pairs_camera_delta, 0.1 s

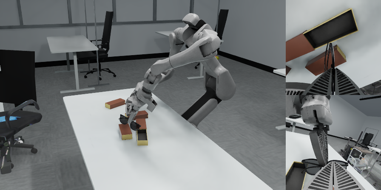R -92 119 1769, -22 49 -84, -93 -38 2, 0. L -78 160 1729, -41 77 48, -38 34 -86, 4. Camera 861, 0 -94 -34

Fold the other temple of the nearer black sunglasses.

R: position x=+27 y=-17 z=+42 rotation rx=+0.3 ry=+0.5 rz=-0.8 | L: position x=+0 y=+0 z=+1 rotation rx=+0.1 ry=+0.1 rz=+0.0 grip=-4
